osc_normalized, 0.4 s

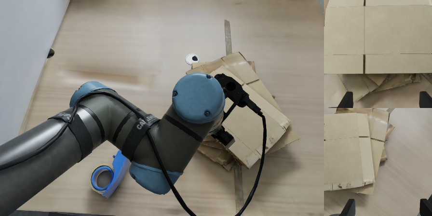R 433 -324 378, 26 6 -96, 67 -73 13, 87. L 339 -55 199, 25 -23 -94, -66 -75 0, 88. Camera 91 37 796, 43 6 -90, 12 -99 -1

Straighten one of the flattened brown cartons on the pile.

[0.198, 0.117, -0.190, -0.048, 0.120, 0.585, -1.00, 0.000, 0.000, 0.000, 0.000, 0.000, 0.000, -1.00]
